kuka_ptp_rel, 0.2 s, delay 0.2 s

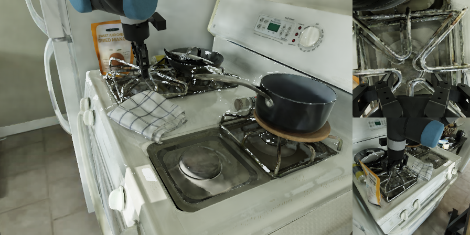R joints -159 -63 105 -141 -90 28, 532 348 72, 14 6 -99, -11 -99 -8, 63. Camera 298 -345 360, 39 75 -54, 90 -44 5

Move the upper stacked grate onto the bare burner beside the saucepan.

PTP_REL {A1 0.12, A2 -0.77, A3 0.14, A4 0.58, A5 -0.14, A6 0.11}
GRIP(23.3)
